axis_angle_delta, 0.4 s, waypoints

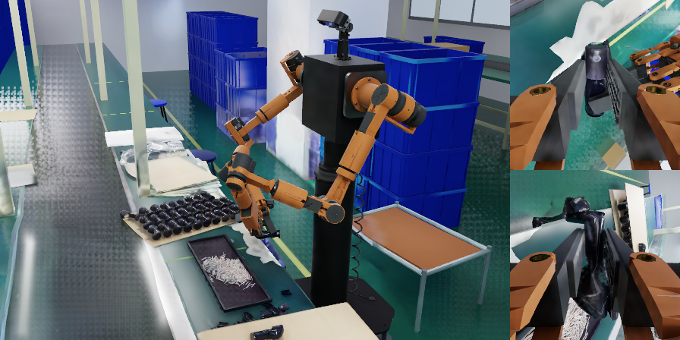R 351 212 117, -8 87 -48, 23 49 84, 16. L 401 219 134, -41 -51 -75, -25 -73 63, 18. Camera 940 1679 915, -32 -88 -34, -94 34 0

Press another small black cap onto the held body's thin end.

right position: 0.1 0.3 0.5; rotation: 0.48 -0.83 0.29 0.6; gripper: 0.0
left position: -0.2 -0.2 -0.4; rotation: -0.07 0.94 -0.34 0.2; gripper: 0.0
